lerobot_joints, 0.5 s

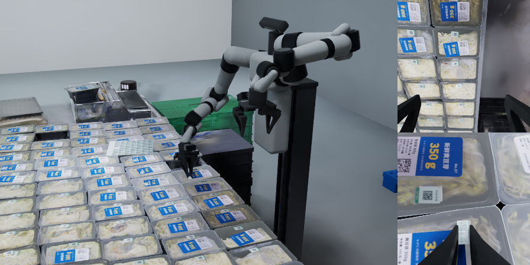R joints -8 40 -43 -121 -10 36 -48, 368 21 70, 7 63 -77, 100 -9 1, 12. L joints -73 108 -62 -110 8 -8 -81, 297 450 397, 3 0 -100, -100 1 -3, 89. Camera 920 1635 878, -32 -88 -34, -94 34 0
{"right_j1.pos": -8.1, "right_j2.pos": 39.9, "right_j3.pos": -43.3, "right_j4.pos": -120.6, "right_j5.pos": -9.8, "right_j6.pos": 36.4, "right_j7.pos": -48.1, "right_grip.pos": 13, "left_j1.pos": -73.5, "left_j2.pos": 108.2, "left_j3.pos": -61.9, "left_j4.pos": -110.3, "left_j5.pos": 8.0, "left_j6.pos": -7.8, "left_j7.pos": -81.0, "left_grip.pos": 99}

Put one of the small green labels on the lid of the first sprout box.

{"right_j1.pos": -7.7, "right_j2.pos": 39.4, "right_j3.pos": -43.5, "right_j4.pos": -120.1, "right_j5.pos": -10.0, "right_j6.pos": 36.1, "right_j7.pos": -47.5, "right_grip.pos": 11, "left_j1.pos": -73.5, "left_j2.pos": 108.2, "left_j3.pos": -61.9, "left_j4.pos": -110.3, "left_j5.pos": 8.0, "left_j6.pos": -7.8, "left_j7.pos": -81.0, "left_grip.pos": 99}
